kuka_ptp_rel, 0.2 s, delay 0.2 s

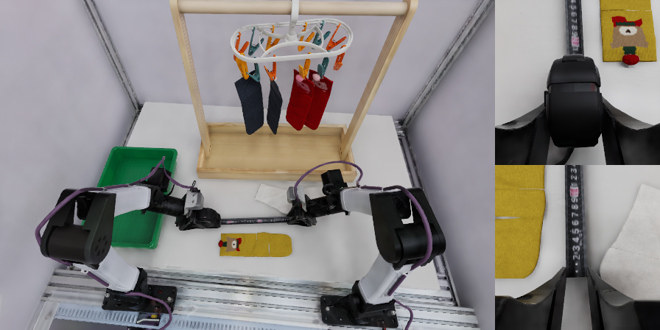R joints 11 102 44 -18 -57 -74, 265 -124 25, -3 85 -52, 100 5 1, 21. L joints -5 94 38 -23 58 76, 243 159 40, 3 -86 -51, -100 -5 1, 44. Camera -107 -13 889, 56 4 -83, 6 -100 -1

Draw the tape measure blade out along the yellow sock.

R: PTP_REL {A1 0.04, A2 -0.33, A3 -0.36, A4 -0.12, A5 -0.59, A6 0.11}
R: GRIP(51.8)
L: PTP_REL {A1 -0.10, A2 0.02, A3 0.05, A4 -0.03, A5 -0.83, A6 -0.76}
L: GRIP(0.0)
